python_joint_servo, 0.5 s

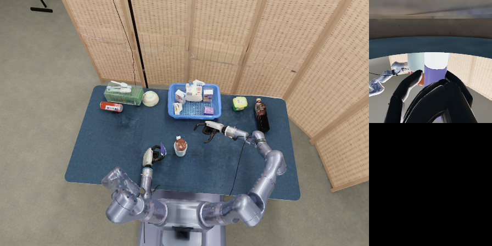R joints 53 -80 25 -53 27 -47 -73, 428 -73 189, -61 78 -12, 78 62 1, 90, tips -37 79 130, -49 152 135, -46 76 90, -56 72 72, -63 75 51. L joints -41 -116 9 -84 38 101 -29, 366 144 67, 47 -88 2, 88 47 0, 28, tips 21 96 110, 47 120 135, 39 78 82, 46 79 64, 56 80 46. Camera -110 17 1359, 47 1 -88, 4 -100 2
right.servo_j([0.927, -1.390, 0.438, -0.927, 0.471, -0.821, -1.278])
right.gripper.move(0.090)
right.move_thumb(-0.037, 0.079, 0.130)
right.move_index(-0.049, 0.152, 0.135)
right.move_middle(-0.046, 0.076, 0.090)
right.move_ring(-0.056, 0.072, 0.072)
right.move_little(-0.063, 0.075, 0.051)
left.servo_j([-0.709, -2.032, 0.163, -1.469, 0.668, 1.761, -0.512])
left.gripper.move(0.028)
left.move_thumb(0.021, 0.096, 0.110)
left.move_index(0.047, 0.120, 0.135)
left.move_middle(0.039, 0.078, 0.082)
left.move_ring(0.046, 0.079, 0.064)
left.move_little(0.056, 0.080, 0.046)

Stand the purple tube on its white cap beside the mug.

right.gripper.move(0.096)
right.move_thumb(-0.037, 0.079, 0.129)
right.move_index(-0.049, 0.151, 0.135)
left.servo_j([-0.691, -2.032, 0.164, -1.423, 0.660, 1.678, -0.580])
left.gripper.move(0.000)
left.move_index(0.047, 0.121, 0.135)
